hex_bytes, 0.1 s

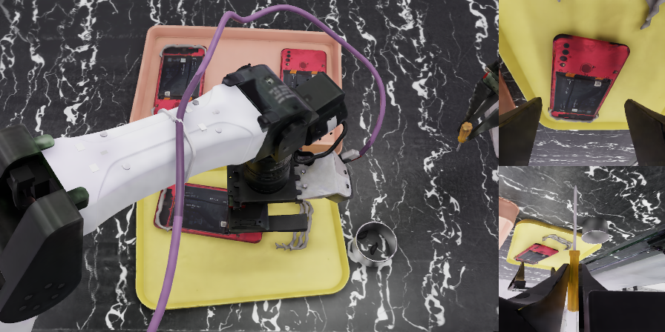R 298 553 327, -21 96 -15, 56 -1 -83, 10. L -11 646 262, 2 100 2, 4 2 -100, 87. Camera 710, 0 90 44, 100 0 0

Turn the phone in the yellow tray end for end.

800800800800800800FFF7DA7FA81880A7E683C08C
